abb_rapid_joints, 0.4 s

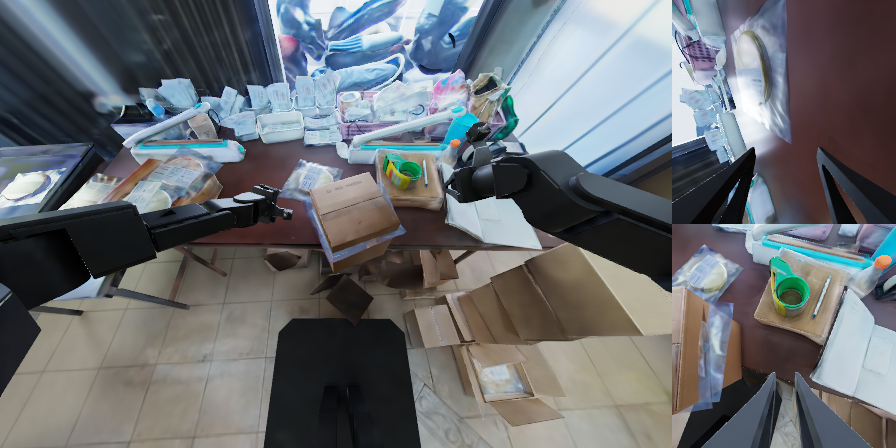R joints -40 57 60 -122 -60 -43 57, 526 -242 239, 55 15 -82, 27 -96 0, 19. L joints 46 -44 -85 79 -15 -8 -17, 619 224 58, 70 -28 -66, -62 22 -76, 62. Torso joints 44. Base. Camera 219 23 596, 50 1 -87, 1 -100 0
T_ROB_R: MoveAbsJ [-40.3,57.0,60.1,-122.5,-60.4,-42.6,57.0], vmax, fine, tool0;
T_ROB_R: g_MoveTo 19.2;
T_ROB_L: MoveAbsJ [45.6,-43.8,-84.7,78.6,-14.7,-8.2,-17.1], vmax, fine, tool0;
T_ROB_L: g_MoveTo 61.7;
Set_torso [44.3];
Set_base [0.0,0.0,0.0];

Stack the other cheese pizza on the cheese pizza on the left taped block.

T_ROB_R: g_MoveTo 20.1;
T_ROB_L: MoveAbsJ [47.2,-36.3,-84.6,70.8,-16.7,-6.3,-14.6], vmax, fine, tool0;
T_ROB_L: g_MoveTo 62.5;
Set_base [-0.1,0.0,0.0];
